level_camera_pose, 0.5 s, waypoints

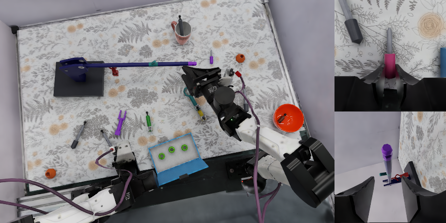R 65 721 274, -45 23 86, 1 97 -26, 45. L -149 864 -36, -18 77 62, 97 2 25, 17. Camera 883, 0 98 18, 100 0 0
R516680318455523586501597474045 L463716241482577562597502525017

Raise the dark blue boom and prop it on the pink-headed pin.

R516680320455522587500597475046 L462715241482577561597503525000
